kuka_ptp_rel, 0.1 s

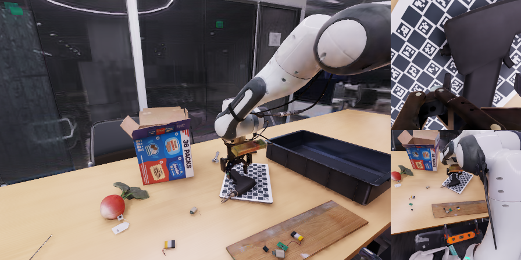R joints 7 43 -10 -96 4 134 4, 655 -33 36, -10 -7 -99, 14 99 -8, 81. Camera 106 480 506, 83 -46 -32, -49 -87 -2

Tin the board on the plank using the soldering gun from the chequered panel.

PTP_REL {A1 -0.06, A2 0.28, A3 0.07, A4 0.07, A5 0.01, A6 0.24, A7 0.00}
